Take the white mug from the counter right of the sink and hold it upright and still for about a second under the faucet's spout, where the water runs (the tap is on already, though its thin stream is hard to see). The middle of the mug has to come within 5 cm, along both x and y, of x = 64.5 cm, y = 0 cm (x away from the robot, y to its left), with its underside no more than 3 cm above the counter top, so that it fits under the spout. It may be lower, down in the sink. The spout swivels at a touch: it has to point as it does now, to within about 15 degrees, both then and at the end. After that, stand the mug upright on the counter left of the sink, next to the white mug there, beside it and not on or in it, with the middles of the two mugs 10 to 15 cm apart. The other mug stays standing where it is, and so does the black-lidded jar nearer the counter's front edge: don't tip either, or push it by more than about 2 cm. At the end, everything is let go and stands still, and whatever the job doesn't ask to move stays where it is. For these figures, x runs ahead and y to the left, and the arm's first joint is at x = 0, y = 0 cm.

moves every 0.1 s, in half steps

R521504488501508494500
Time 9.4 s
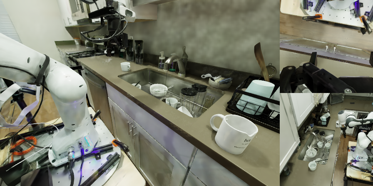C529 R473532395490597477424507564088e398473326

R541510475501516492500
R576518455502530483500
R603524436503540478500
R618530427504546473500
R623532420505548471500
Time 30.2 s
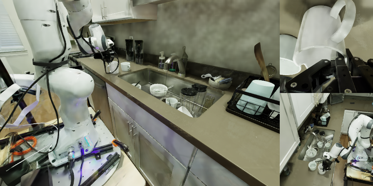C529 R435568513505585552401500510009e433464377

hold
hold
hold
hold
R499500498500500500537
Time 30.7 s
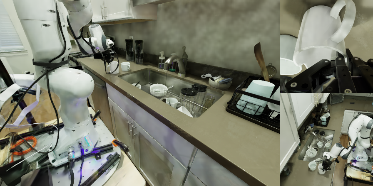C529 R435568513506585552401500511009e433464377

R499502498500500500537
R499502498500500500535
R498504494498500501525
R499492486498500501540
R498480478498500501531
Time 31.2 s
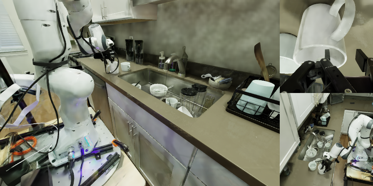C529 R435568513506585553401500511048e433464377

R496450463497500500535
R492426445499500498526
R487406426496498498521
R484396413496498498511
R486408414495498497500
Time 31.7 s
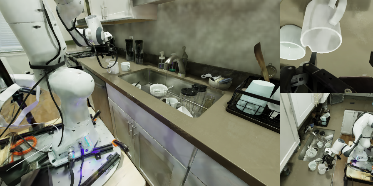C529 R435553508506584554401499512088e427462365

R490426423
R494460441494498499500
R495486458496496501500
R496504470494496502500
R494512477494496502500
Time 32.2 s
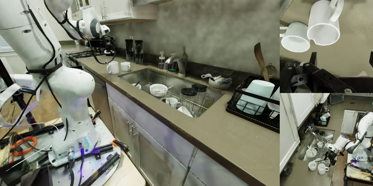C529 R435545502508584554401501513088e423461355

R492510481494496502500
R492508483494496502500
R493504485
R496500488
R499500493
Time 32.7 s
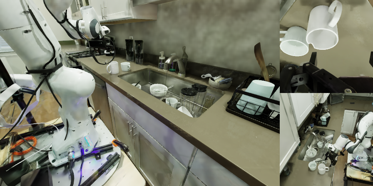C529 R434546500506585552401500511088e423461354

R499500496
hold
hold
hold
hold
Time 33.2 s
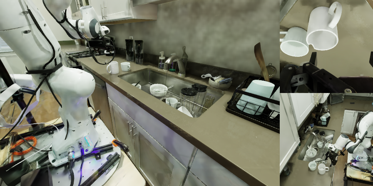C529 R434546499506585552401500511088e423461353

hold
hold
hold
hold
hold
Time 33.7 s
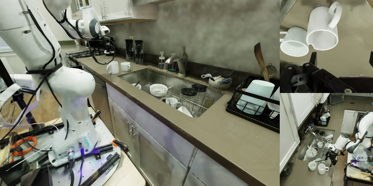C529 R434546499506585552401500511088e423461353

hold
hold
hold
hold
hold
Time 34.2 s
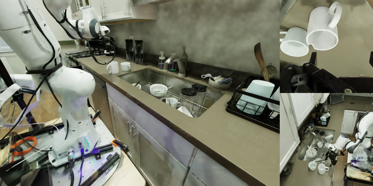C529 R434546499506585552401500511088e423461353

done
